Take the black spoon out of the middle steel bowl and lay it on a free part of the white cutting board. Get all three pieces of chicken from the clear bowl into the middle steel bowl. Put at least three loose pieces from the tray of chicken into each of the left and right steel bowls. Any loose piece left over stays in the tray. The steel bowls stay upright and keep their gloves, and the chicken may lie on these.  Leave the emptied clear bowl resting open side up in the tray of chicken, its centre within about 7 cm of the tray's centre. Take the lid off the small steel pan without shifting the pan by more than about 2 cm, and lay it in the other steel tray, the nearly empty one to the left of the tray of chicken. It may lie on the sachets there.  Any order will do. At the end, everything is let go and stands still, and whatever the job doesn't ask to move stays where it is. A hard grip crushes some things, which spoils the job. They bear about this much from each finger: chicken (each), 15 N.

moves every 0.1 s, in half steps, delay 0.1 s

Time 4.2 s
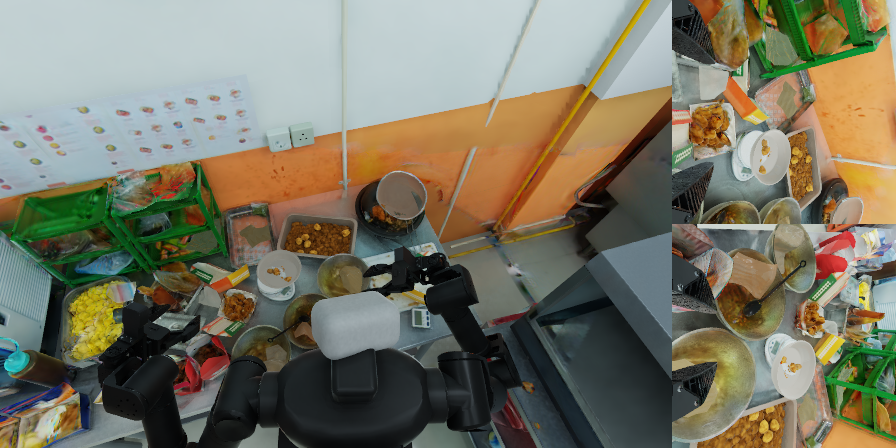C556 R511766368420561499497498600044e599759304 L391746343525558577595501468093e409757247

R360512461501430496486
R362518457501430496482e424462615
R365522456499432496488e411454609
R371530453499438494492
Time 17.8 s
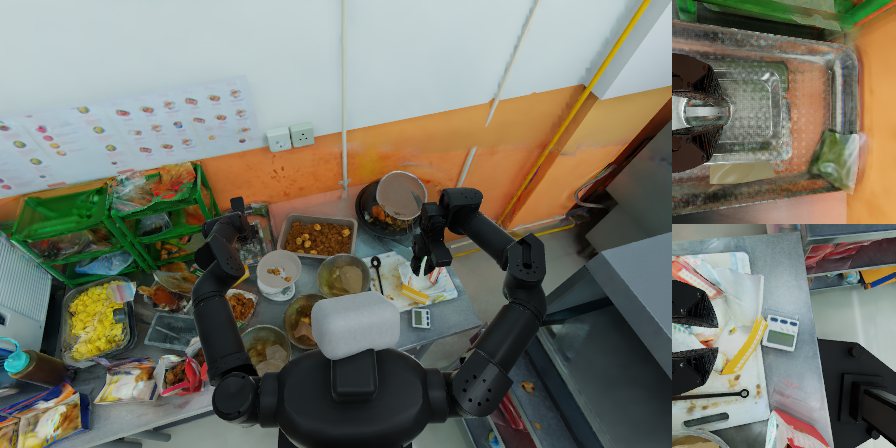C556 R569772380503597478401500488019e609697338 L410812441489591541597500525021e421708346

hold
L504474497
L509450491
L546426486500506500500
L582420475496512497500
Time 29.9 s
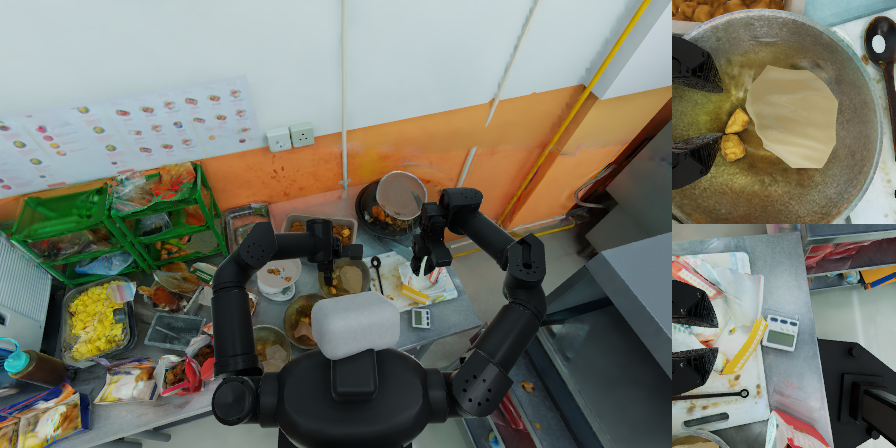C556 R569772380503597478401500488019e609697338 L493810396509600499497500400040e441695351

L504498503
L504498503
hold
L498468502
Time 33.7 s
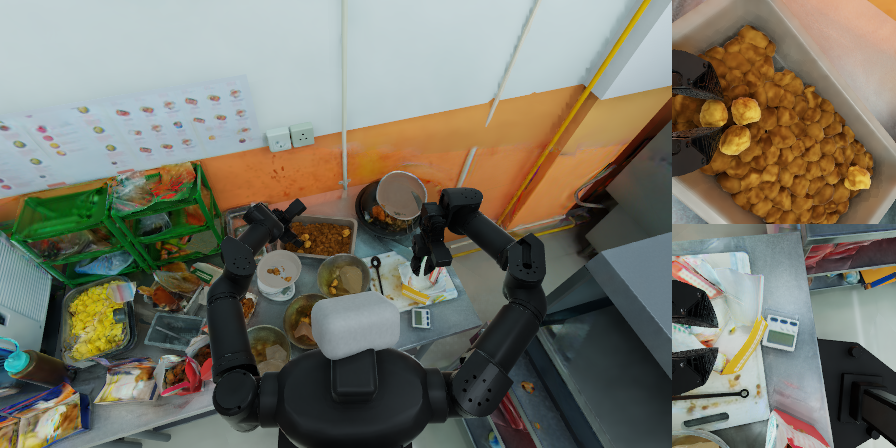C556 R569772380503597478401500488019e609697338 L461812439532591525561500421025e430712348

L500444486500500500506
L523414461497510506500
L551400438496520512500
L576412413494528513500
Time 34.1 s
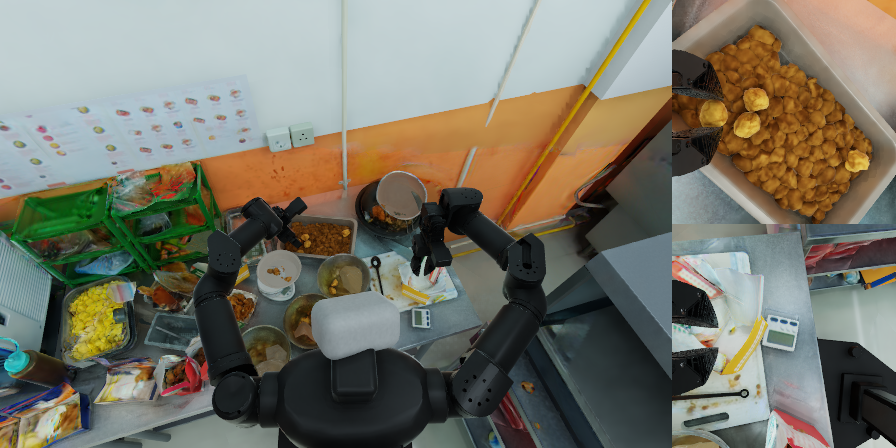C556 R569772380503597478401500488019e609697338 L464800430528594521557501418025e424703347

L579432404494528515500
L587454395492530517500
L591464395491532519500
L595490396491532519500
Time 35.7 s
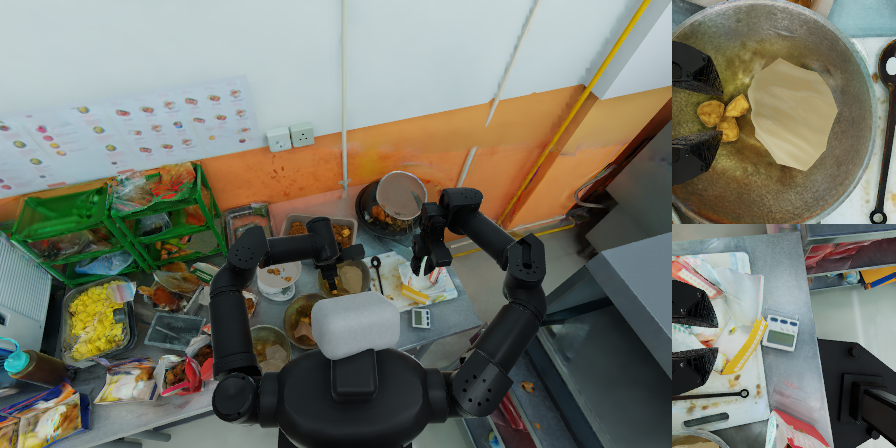C556 R569772380503597478401500488019e609697338 L494810390508600502522501403035e437702351

L506496503
L506496503
L504498503
hold
hold
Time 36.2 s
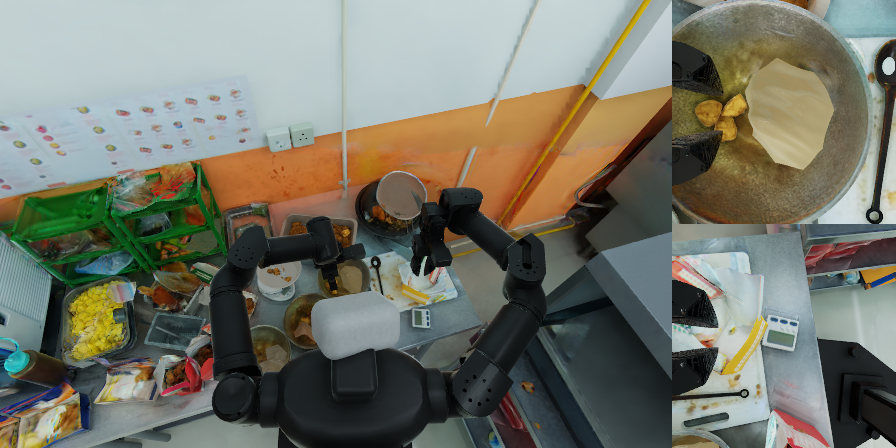C556 R569772380503597478401500488019e609697338 L494810391509600502522500403035e437701350

hold
L500470500
L498442502
L485406520504486497500
L473388533507474495500
L458412559512452489505
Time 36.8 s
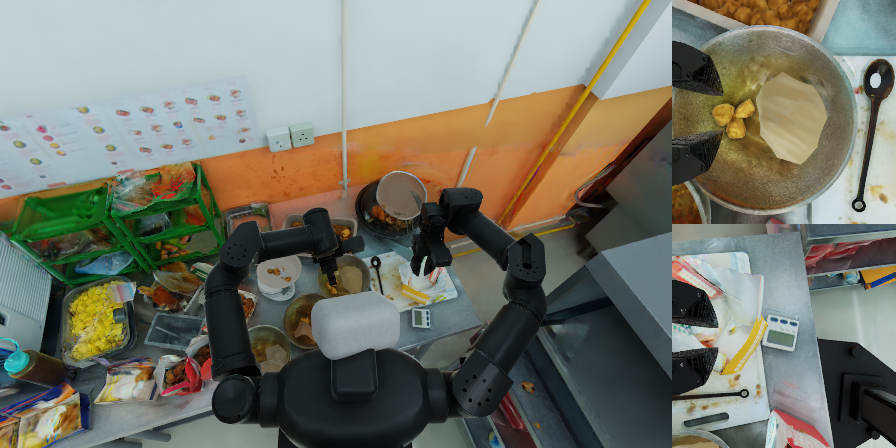C556 R569772380503597478401500488019e609697338 L493797392509600504528501404035e434697350

L452444574516434486505
L437484578514426486505
L441504579514426484500
L439522581514426484500
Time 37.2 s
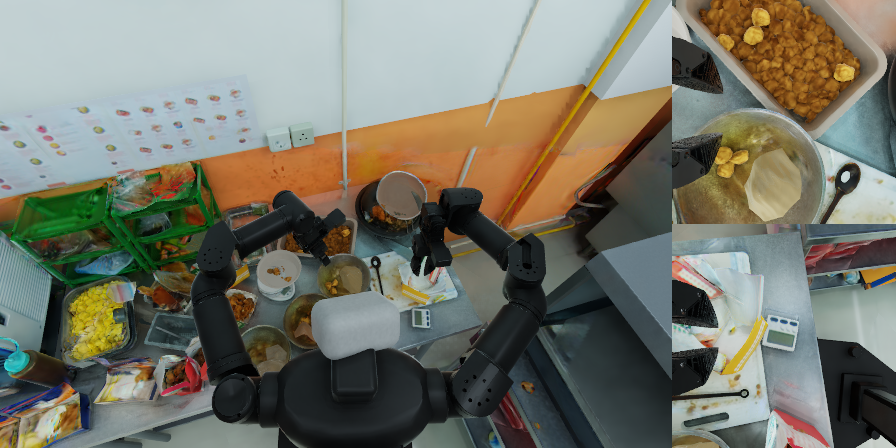C556 R569772380503597478401500488019e609697338 L482787409513596523573506432040e424699347

L437532578512426485500e464538485
L442542573512428485500e474540486
L440552571512432489500
L455556548507454493500
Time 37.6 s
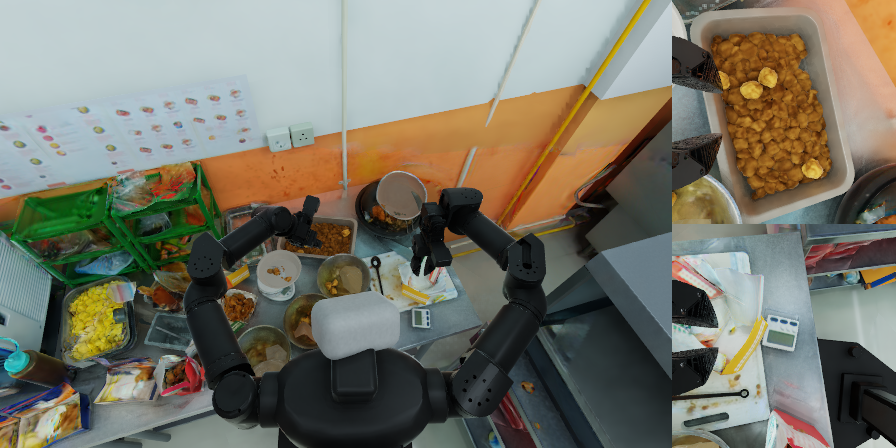C556 R569772380503597478401500488019e609697338 L471793426507592539597502477040e418707345

L475550533503476496500
L490528515500492498500
L496510503
L496504499
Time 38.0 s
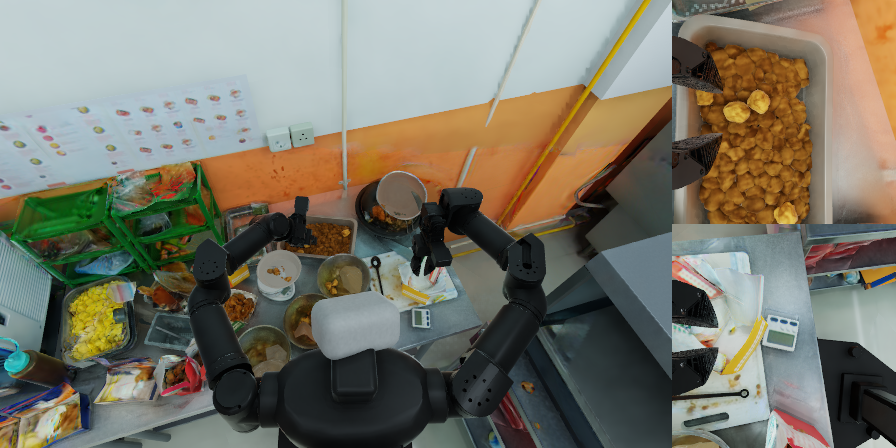C556 R569772380503597478401500488019e609697338 L468799430505591540599500487040e419711344

L496504499
L496502497
L498502498
L498502498
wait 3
L501520506
L502538514
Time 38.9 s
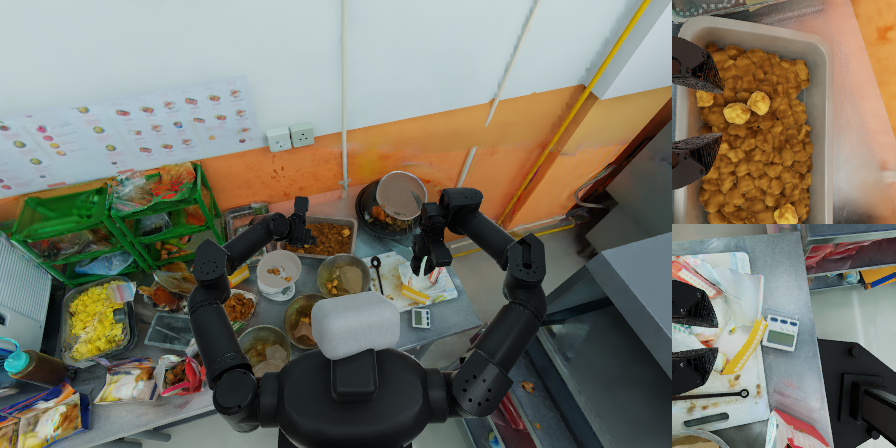C556 R569772380503597478401500488019e609697338 L468800431505591540599500487040e420712345

L503556521
L503560525
L502546518
L500528512
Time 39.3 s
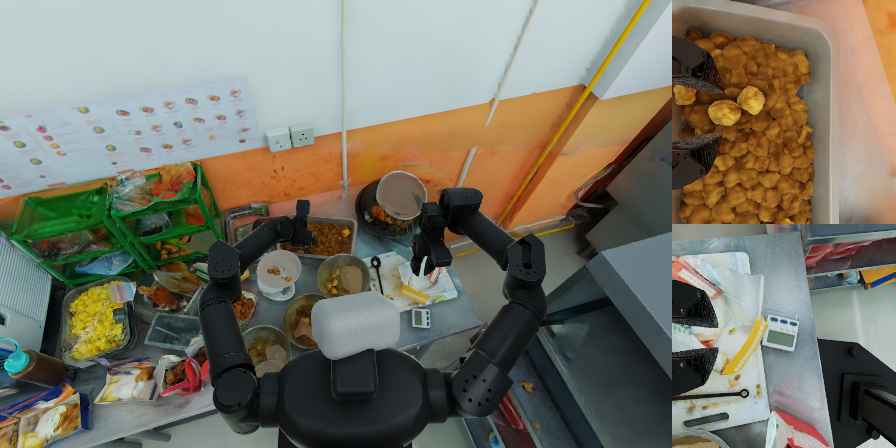C556 R569772380503597478401500488019e609697338 L468811435505592540599500487040e426716346

L501512508502500500495
L501508506502500500495
L502504502500500500492
L500504500500500500492
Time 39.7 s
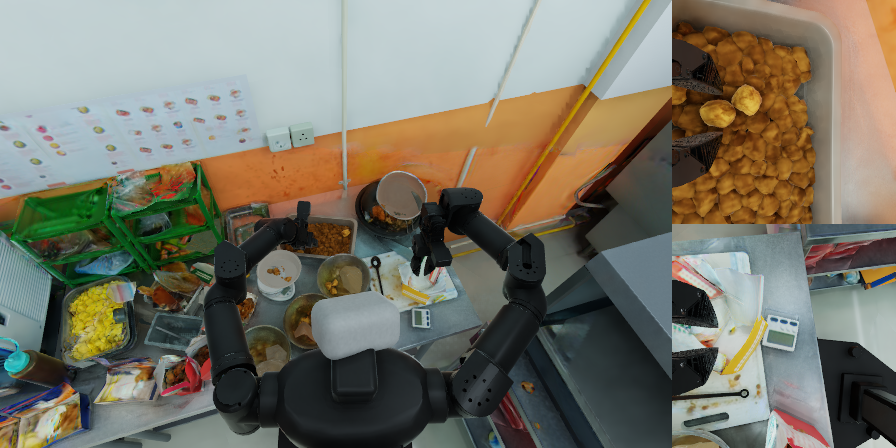C556 R569772380503597478401500488019e609697338 L468812436505591541599500487036e429717347

L500504498500500500492
L500504498500500500492
L500504498498500500492
L500504498498500500492
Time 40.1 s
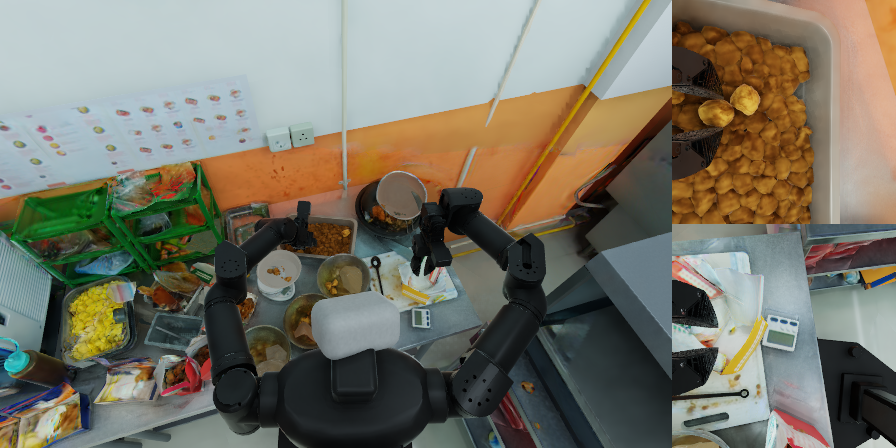C556 R569772380503597478401500488019e609697338 L468812436505591541599500487028e429717347

L500502498500500500492
L500502498500500500495
L499472492500500500495
L498442488498500500506
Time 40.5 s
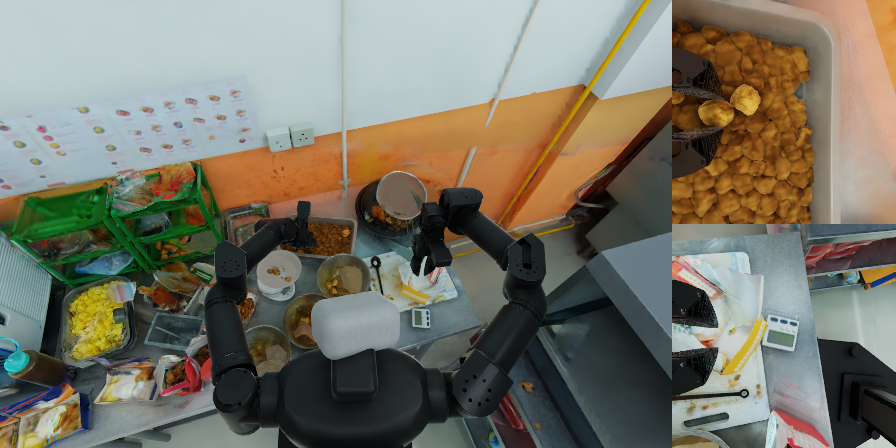C556 R569772380503597478401500488019e609697338 L468812435505591541599501487027e428716346

L490404466498494498500
L485380450501488496500
L472394420497480494500
L467414401493470493500
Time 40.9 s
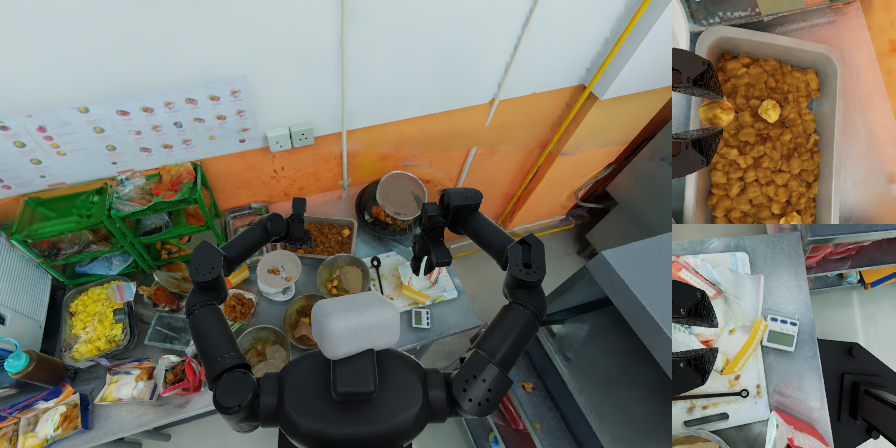C556 R569772380503597478401500488019e609697338 L465796425502593537600500494027e415712342

L461440384491466493500
L460456376491464493500
L455470369489464492500
L455478369489464492500
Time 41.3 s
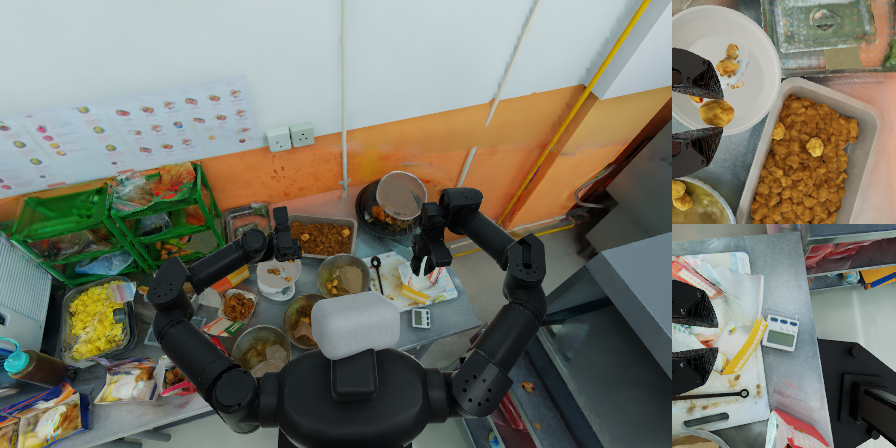C556 R569772380503597478401500488019e609697338 L456786401497595530598497520027e396710328

L453488369489464494500e433478414
L453494367489464494500e439474411
L449504368488464496500
L451512368489462494500
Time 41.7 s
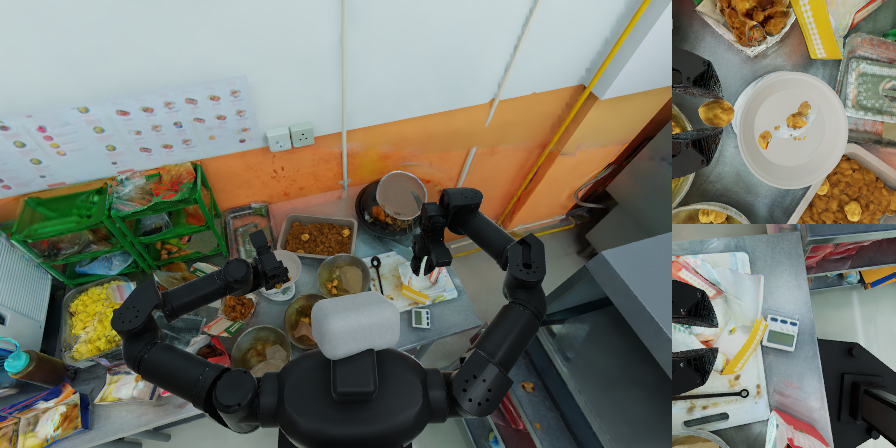C556 R569772380503597478401500488019e609697338 L445784371494598519587496549027e381708308

L453524367487462494500
L453532367487462494500
L454548375487462494500
L456562379487462494500
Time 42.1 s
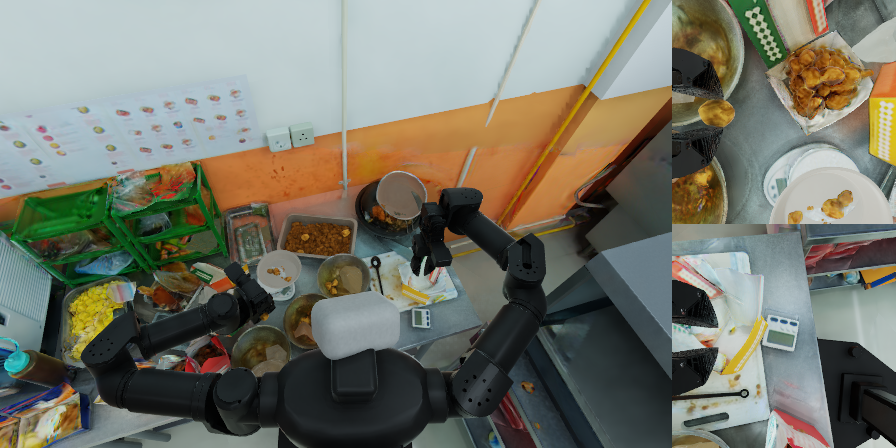C556 R569772380503597478401500488019e609697338 L435791346494599509571498571027e375706290

L464588404490474497500
L471606428492484499500
L483590457494492499500
L490566483
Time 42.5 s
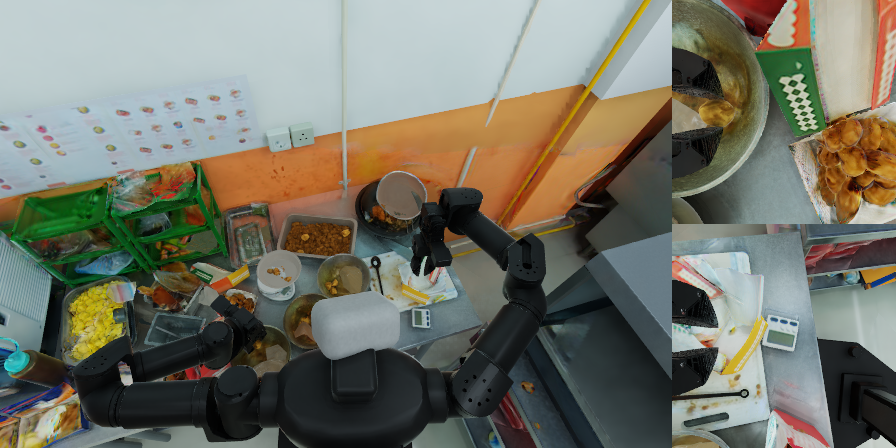C556 R569772380503597478401500488019e609697338 L430807332496600503561500579027e373706281

L496534501500500500514
L496516501500500502511
L499502506502500500508
L499500506
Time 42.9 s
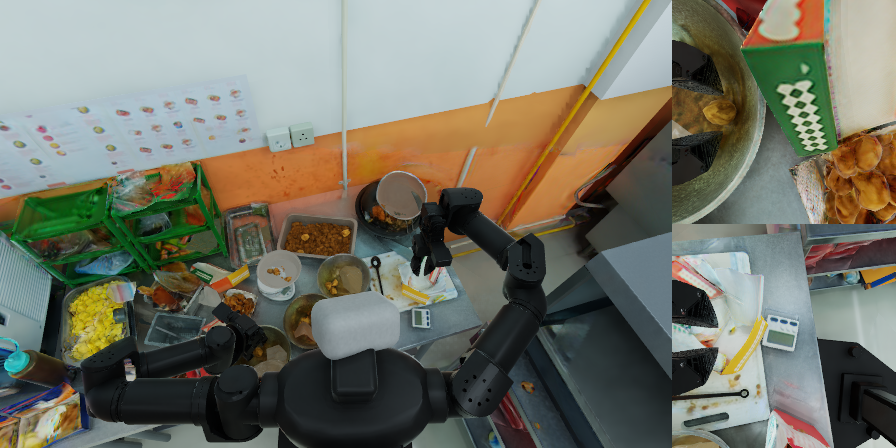C556 R569772380503597478401500488019e609697338 L430814330496600502561501579037e374708283

L497498506
L497498504
L499498504
L499498506
L499498504
L499498504
L499498504
L499498504
hold
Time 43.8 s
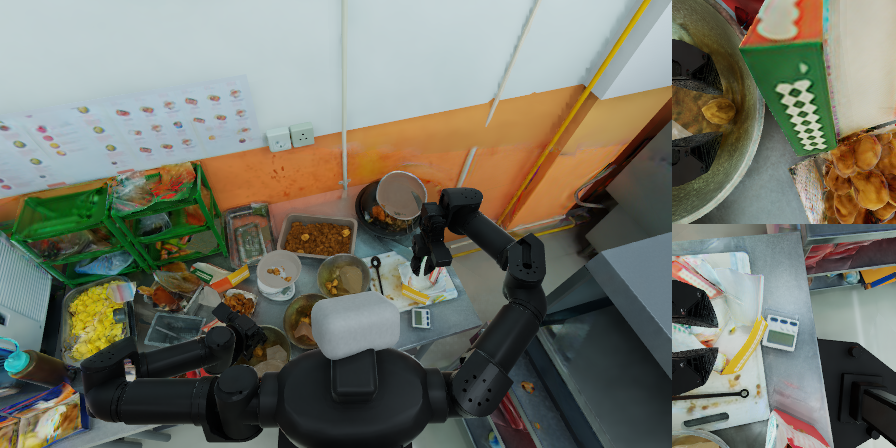C556 R569772380503597478401500488019e609697338 L430814331496600503561500579037e374707282

hold
L502470502
L502438502
L516404532504504503500
L525386558507506505500
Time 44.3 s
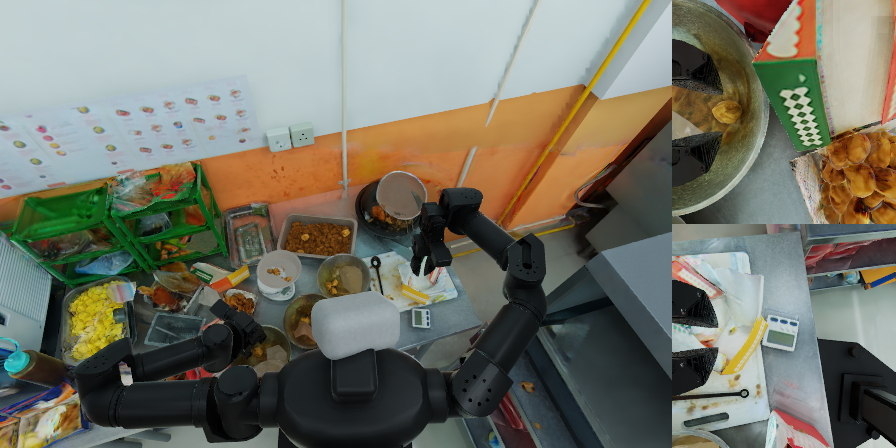C556 R569772380503597478401500488019e609697338 L430804331495600501561502580037e374706283

L543404601515514506500
L552430624519520509500
L557458635519522511500
L556472641518520513500
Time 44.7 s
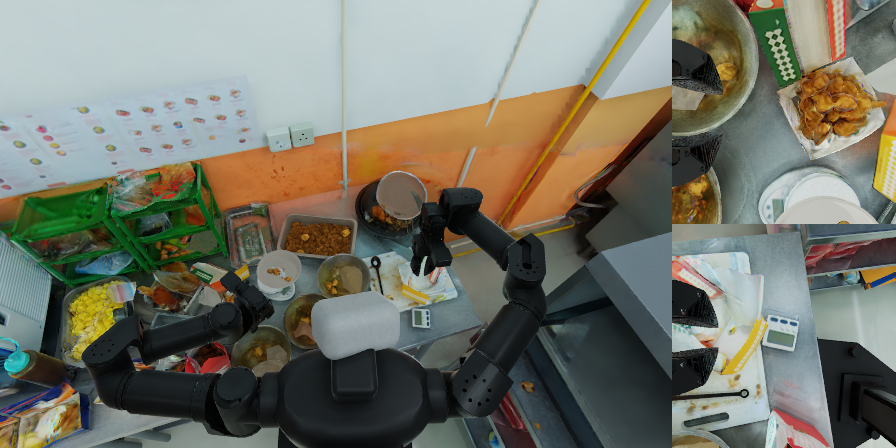C556 R569772380503597478401500488019e609697338 L439789353489599513569498572037e378708298

L558486639517520512505
L558494639517520512505e563488619
L554502636517520512505e570476610
L550508636516520514500
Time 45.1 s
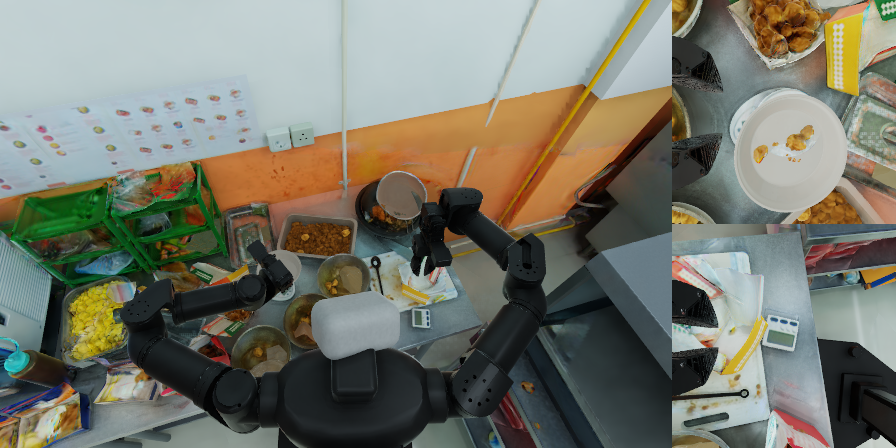C556 R569772380503597478401500488019e609697338 L449787378485596525578496563041e387709318

L548514636514520514500
L550518636514520514500
L548522636516518514500e593488575
L549528634516518514500e598490568
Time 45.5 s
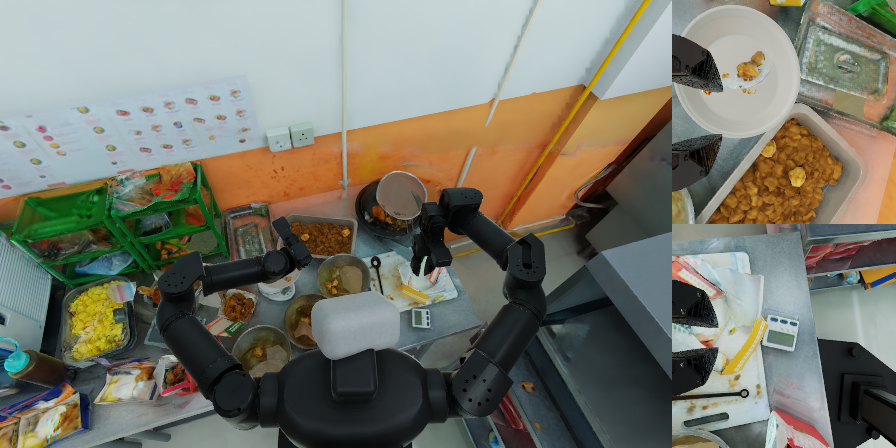C556 R569772380503597478401500488019e609697338 L461790409481590540587496549042e405708336

L539534630514518516500
L535540628514518514500
L520544593509510509500
L504546559503502506500
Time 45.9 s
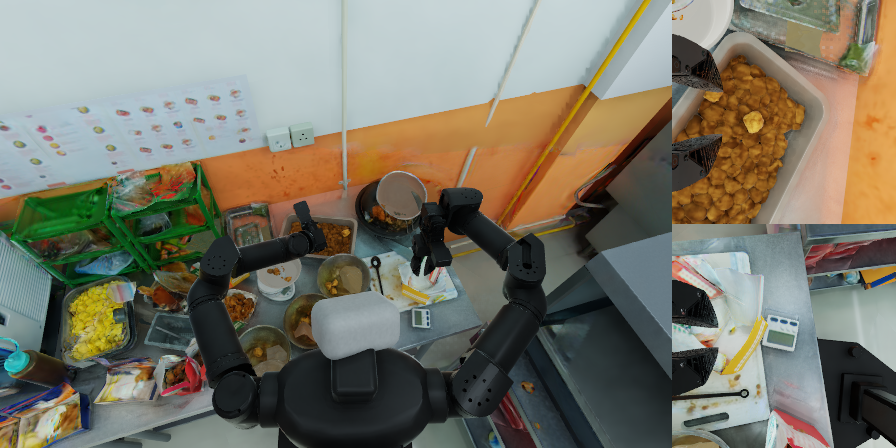C556 R569772380503597478401500488019e609697338 L469796431480584550592499539042e421708346

L496530528
L497514508
L498504500
L500504498
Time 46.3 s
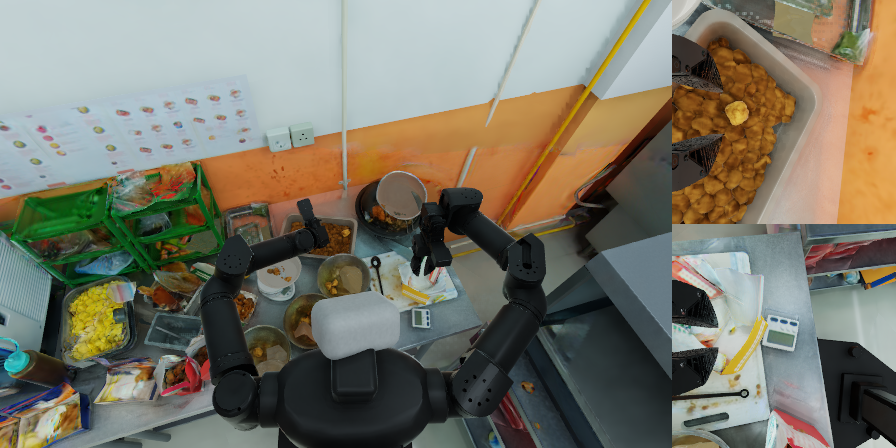C556 R569772380503597478401500488019e609697338 L469800437478584551592500539042e428711348

L500504498
L500504498
hold
hold
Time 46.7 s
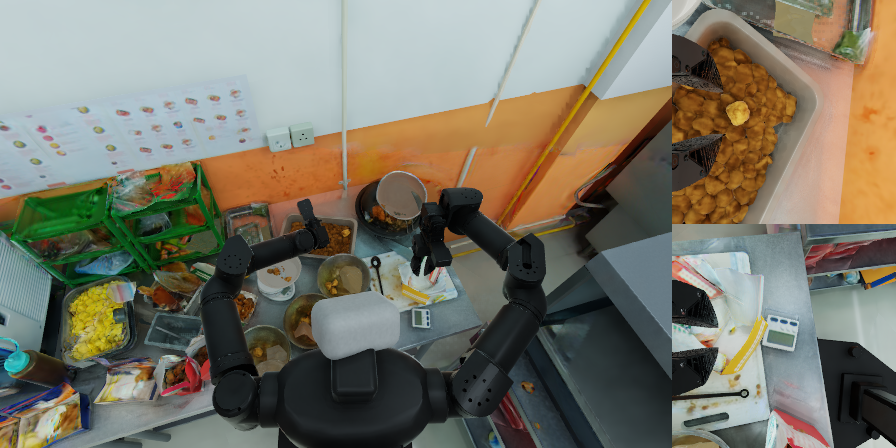C556 R569772380503597478401500488019e609697338 L469800437478584550592500539042e428711348

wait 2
L495516509
L491534521498502500500
L486550526
L484554532
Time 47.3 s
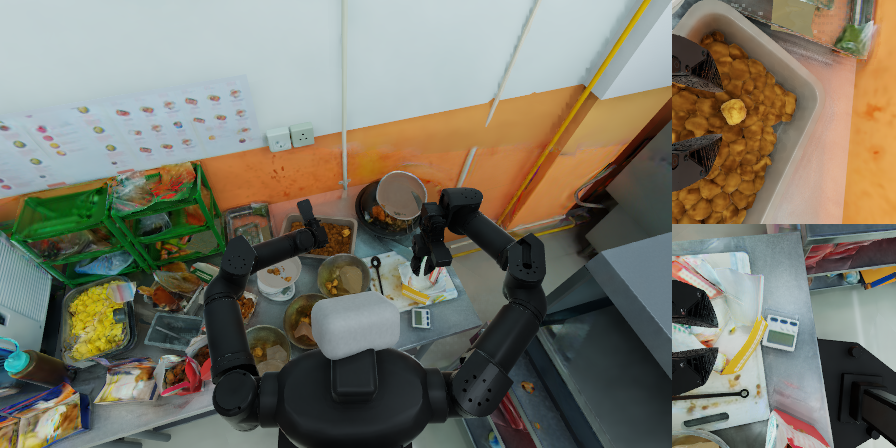C556 R569772380503597478401500488019e609697338 L468805439479584550593500538042e431713348

L487542520
L490526511
L497512508500500498495
L499508506500500498495
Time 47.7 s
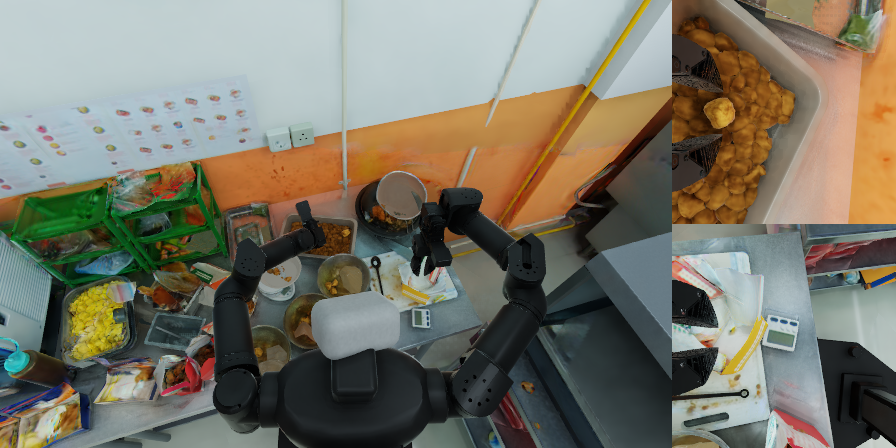C556 R569772380503597478401500488019e609697338 L466812444479584550593500538042e436717348

L498504502500500500492
L500504498500500500492
L500504498500500500492
L501504496500500500492
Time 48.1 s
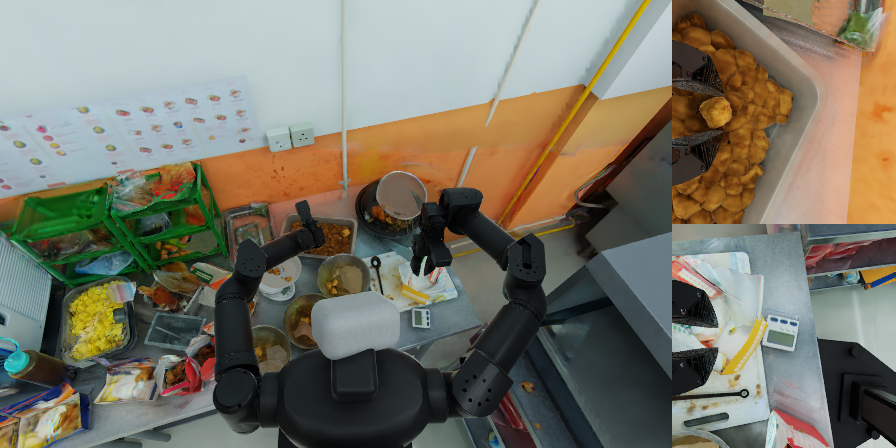C556 R569772380503597478401500488019e609697338 L466812444479584551593500538033e437718348

L501504496498500500492
L501504496498500500492
L500502498498500500495
L500502498500500500495
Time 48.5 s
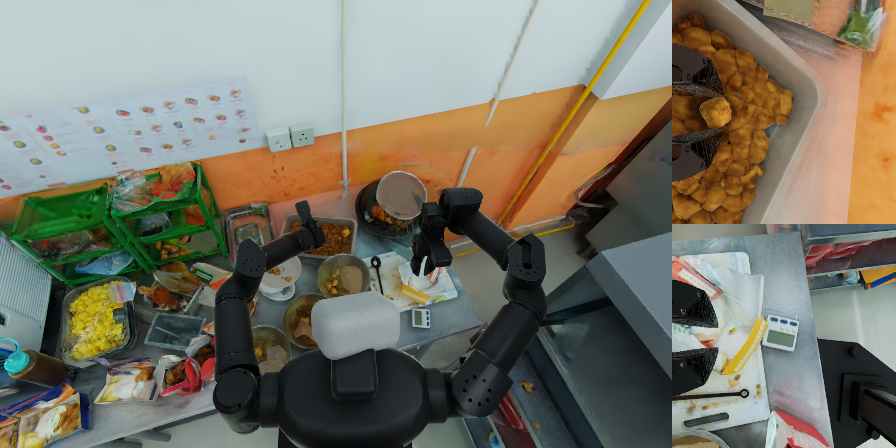C556 R569772380503597478401500488019e609697338 L466812444479584550593500538031e436717348

L501472490500500500506
L502442482
L496408455499496496500
L487390430499492494500
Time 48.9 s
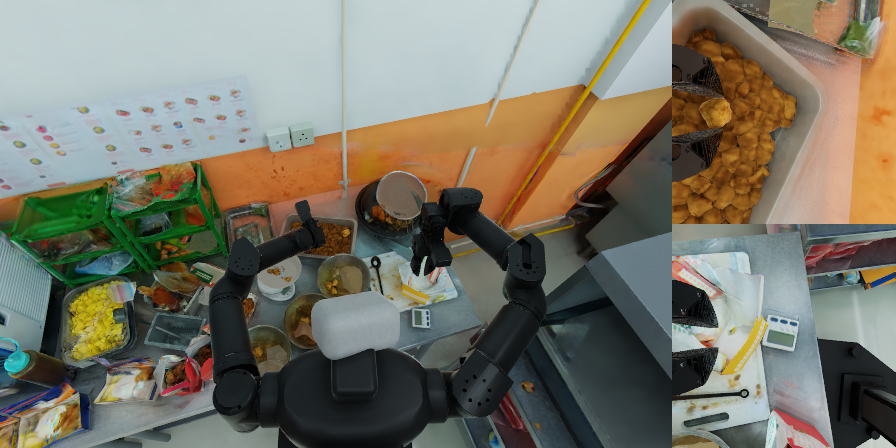C556 R569772380503597478401500488019e609697338 L465807439478585549592502539031e430714347

L475406400495488491500
L469426383493486489500
L462448374491484489500
L461458372489484488500
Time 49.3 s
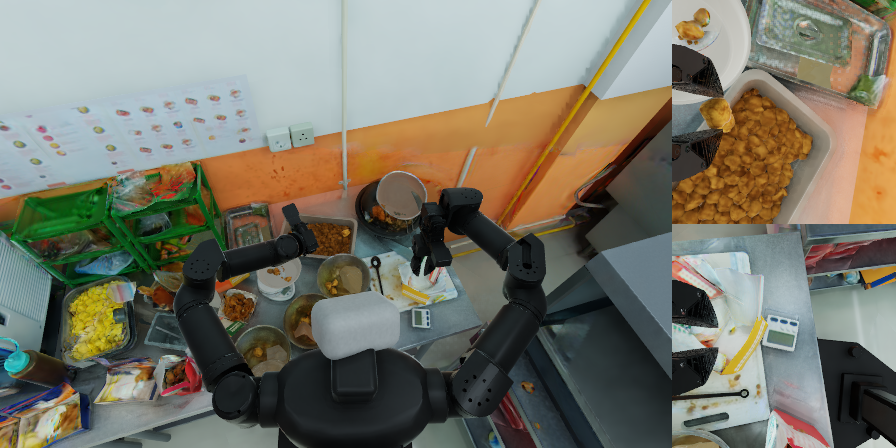C556 R569772380503597478401500488019e609697338 L459791418478588542588499548031e410705340

L459468369489484490500
L455474371491482491500
L455484367491482489500
L453490367491482489500e432484418
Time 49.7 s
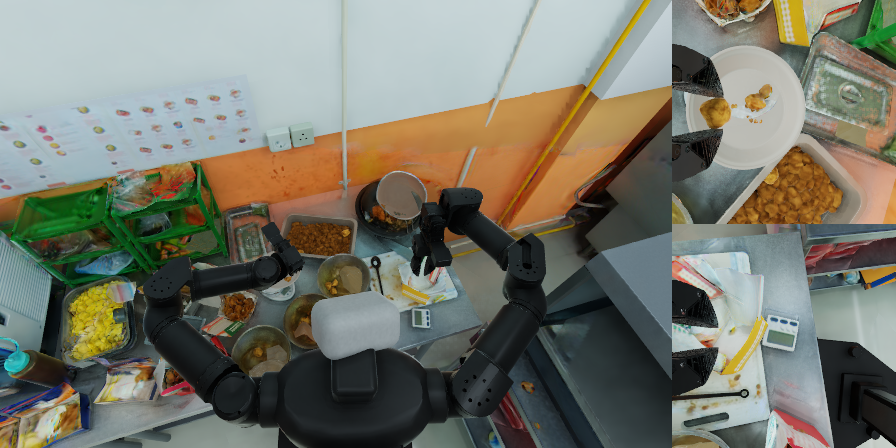C556 R569772380503597478401500488019e609697338 L450786391479593532581498558031e393704327

L452498364489482490500e439484413
L451500366489482492500
L449510366489482490500
L449518368489482490500
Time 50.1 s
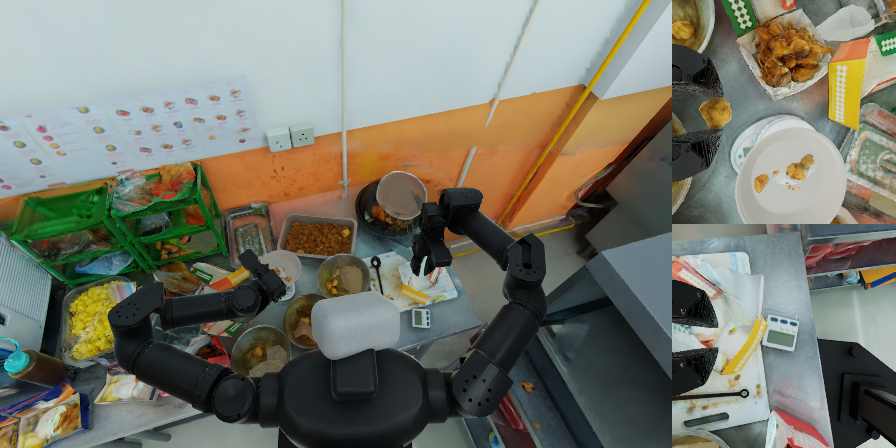C556 R569772380503597478401500488019e609697338 L439787360483596521572498569031e380703305

L449534368489480490500
L451542370489480490500
L457570387489482492500
L462592408491486495500
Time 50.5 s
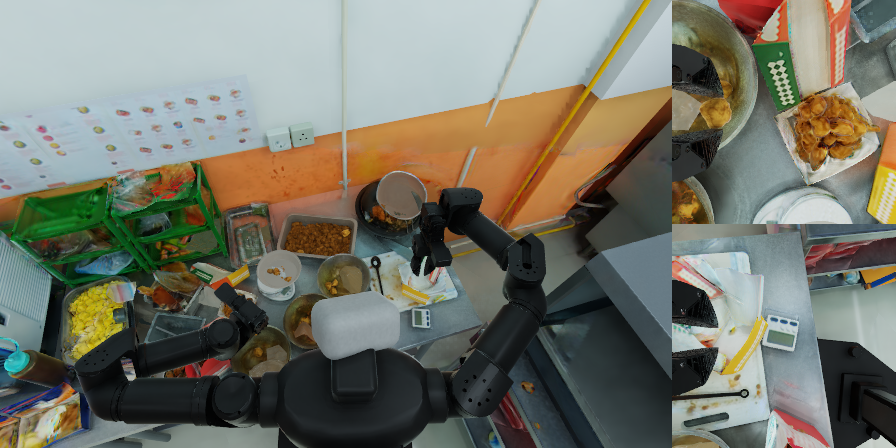C556 R569772380503597478401500488019e609697338 L430794338486598513564499577031e374706283

L473584444494494497500
L483566476
L492536499500500502514
L496518501500500502511
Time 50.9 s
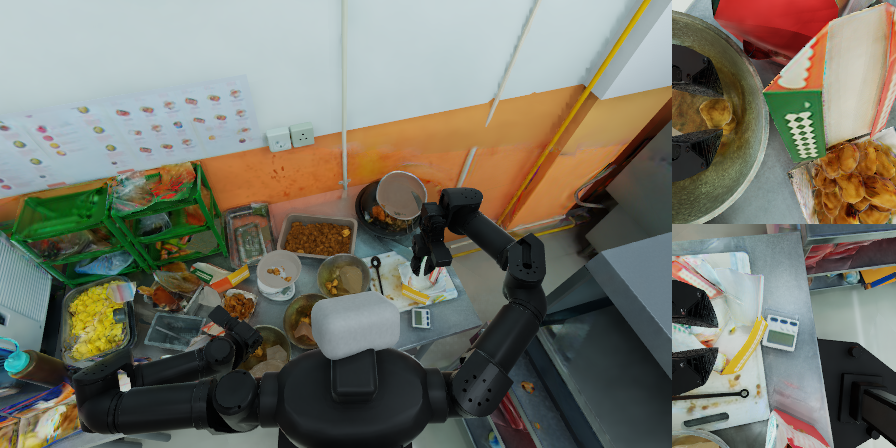C556 R569772380503597478401500488019e609697338 L426810328488599509561500579033e373707276

L497504506502500500508
L497500506
L495500507
L497500508
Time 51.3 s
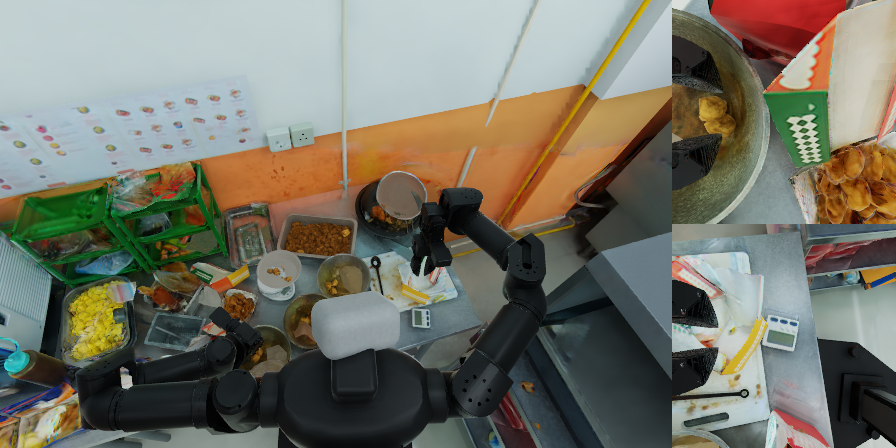C556 R569772380503597478401500488019e609697338 L426810328488599509561500579041e373708277

L497498508
L497498506
L497498506
L499498504
hold
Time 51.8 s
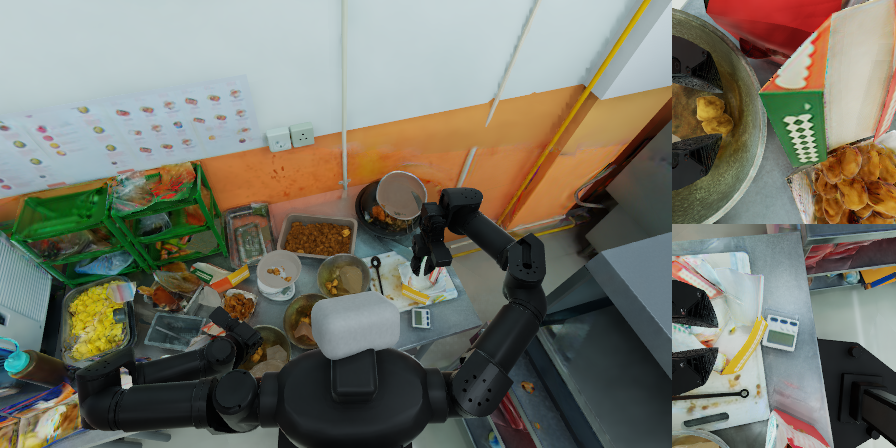C556 R569772380503597478401500488019e609697338 L426810328488599509561500579041e373707276

L502472502
L502444500
L512408514
L517386526502502500500
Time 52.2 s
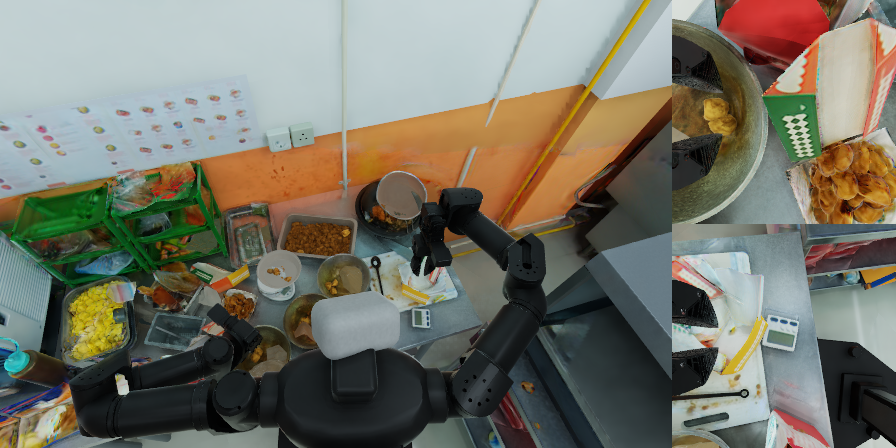C556 R569772380503597478401500488019e609697338 L426801328487599507560502580041e373706275

L530386565506518501500
L536398590508532499500
L539420614510538501500
L538436624510538503500
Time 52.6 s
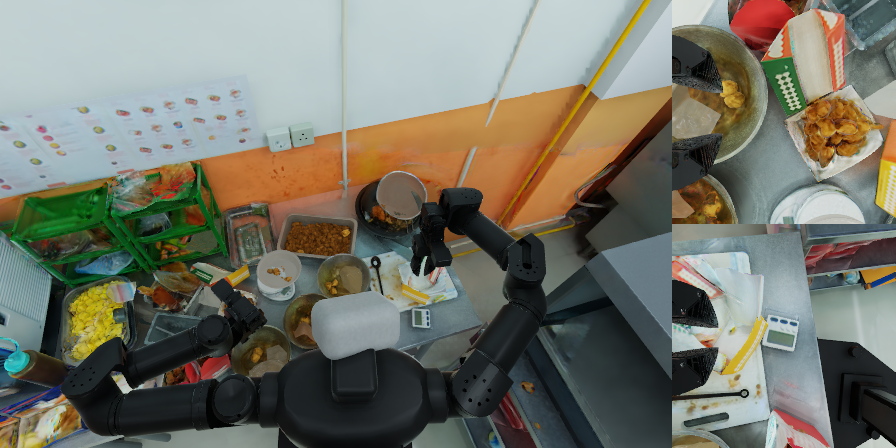C556 R569772380503597478401500488019e609697338 L433781342489599512574500567041e374703283

L544456627506540503500
L545468631506540501500
L545482631506540503500
L543490629506540503500
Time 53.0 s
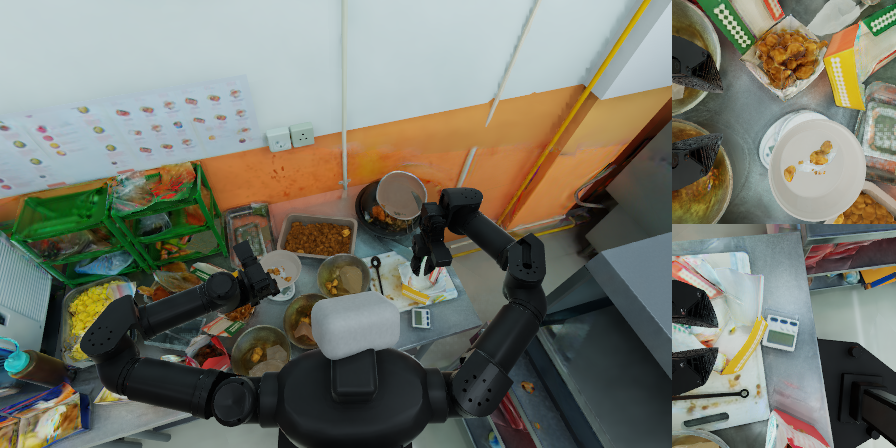C556 R569772380503597478401500488019e609697338 L442775368493598519591499542041e380698305

L546500627504540503500
L544506627504538503500
L544518627504538503500e578474597
L540528624504536503500e589480593
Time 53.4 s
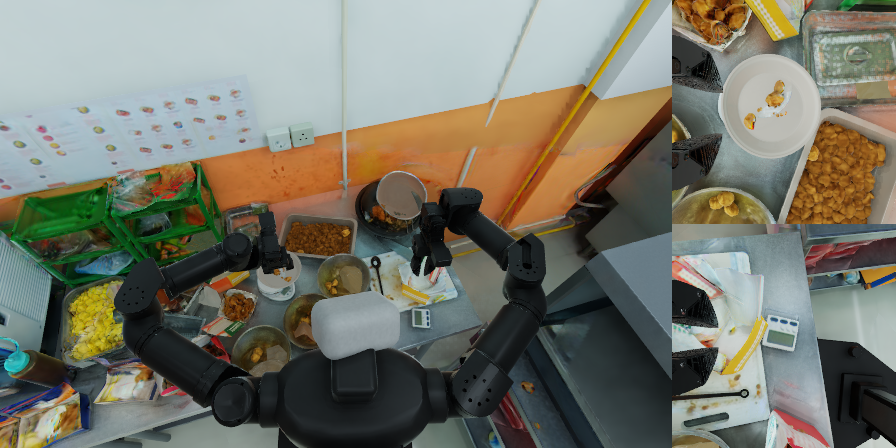C556 R569772380503597478401500488019e609697338 L451775390498597523598498517041e390694323

L532542619503536504500
L533552617503536504500
L527576596499524504500
L523590582500514502500
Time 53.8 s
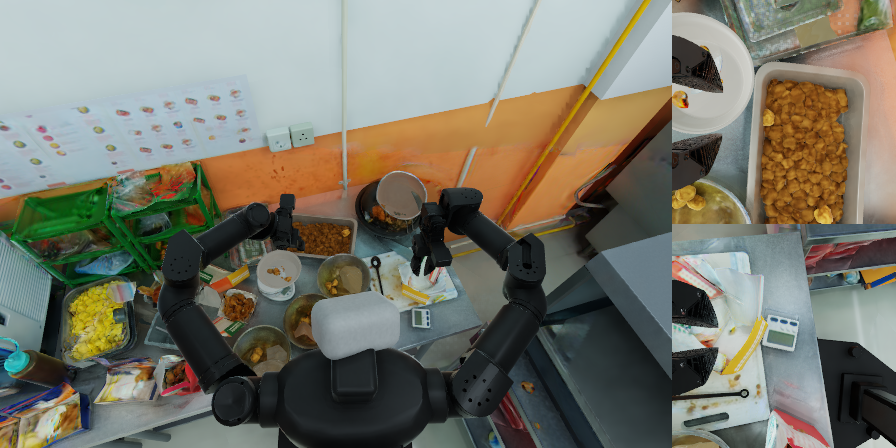C556 R569772380503597478401500488019e609697338 L460785417503596526599499489041e411695341

L512586548498506502500
L503570523
L499538508
L498516498
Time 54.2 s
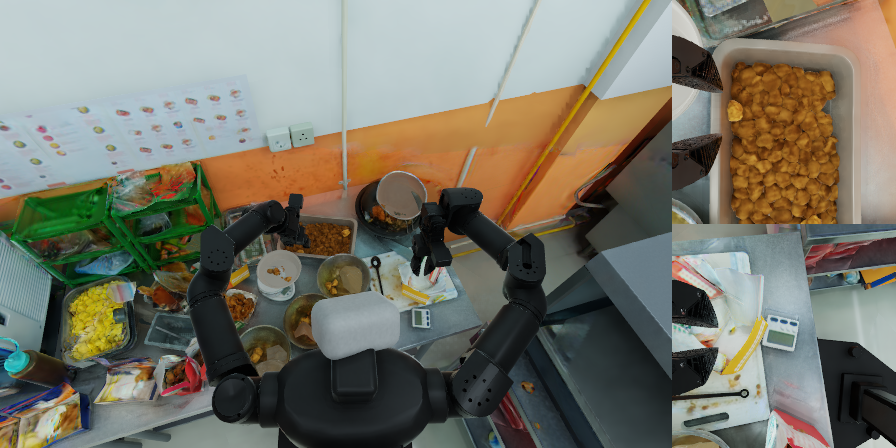C556 R569772380503597478401500488019e609697338 L462798424503597525599500487041e423700347

L498504498
L498504498
L498504498
L498504498
L498504498
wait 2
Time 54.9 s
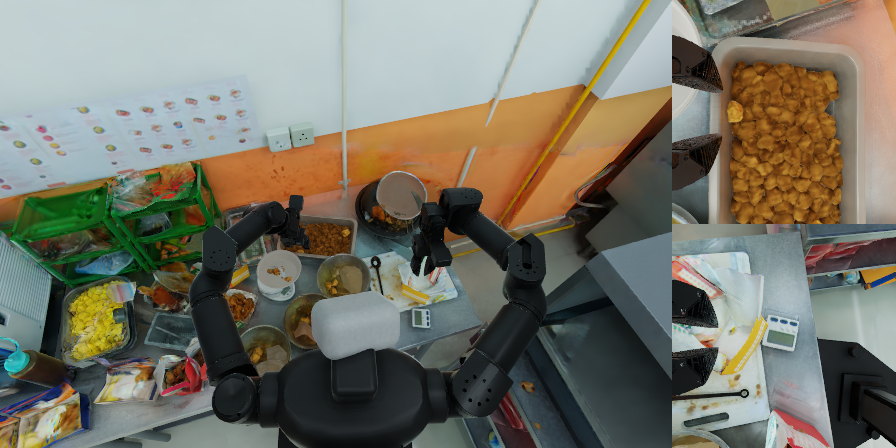C556 R569772380503597478401500488019e609697338 L462799424503597525599500487041e424702347

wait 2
L499520504
L499538510
L498558512
L500564516
L501548510
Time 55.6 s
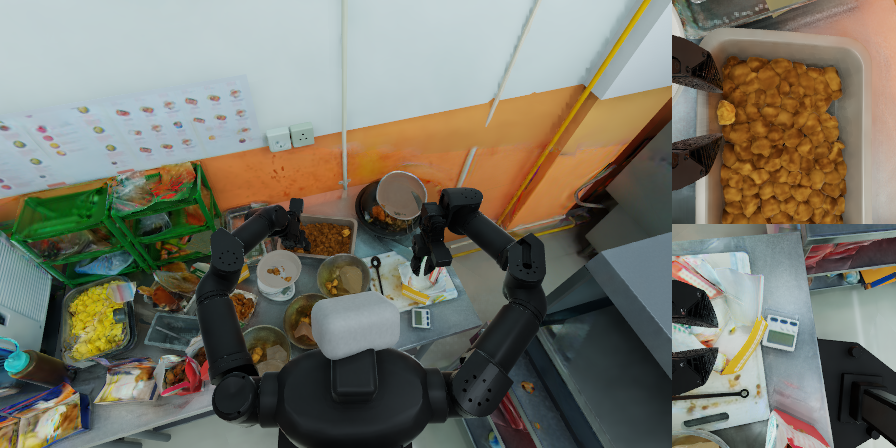C556 R569772380503597478401500488019e609697338 L462807426504597525599500486041e427705348

L499528506
L499512506502498500495
L499510504502498500495
L502506500500500500492
